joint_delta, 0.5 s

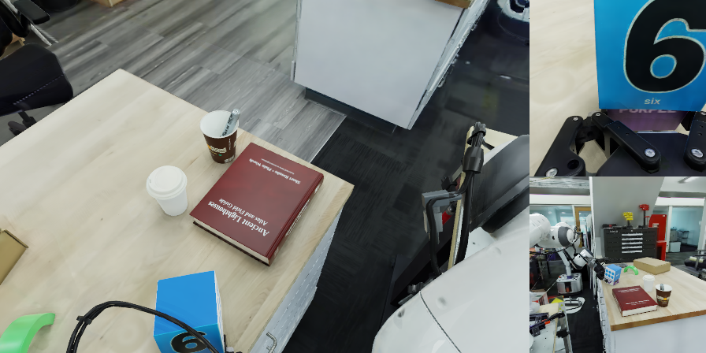R joints 59 70 -3 -58 -48 95 -49, 527 443 23, 47 -70 -53, -82 -57 4, 81. Camera 375 510 659, 24 -55 -80, -91 -40 0

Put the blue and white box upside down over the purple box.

R509544487553490476502499
